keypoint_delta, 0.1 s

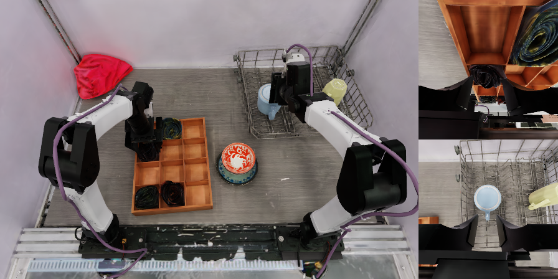R 234 679 567, 0 58 82, 100 0 1, 44. L -232 793 418, 1 100 6, 100 -1 9, 70. Camera 855, -1 87 50, 100 2 0

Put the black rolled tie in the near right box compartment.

R499492498494496503503496504 L500495499491501500500499501
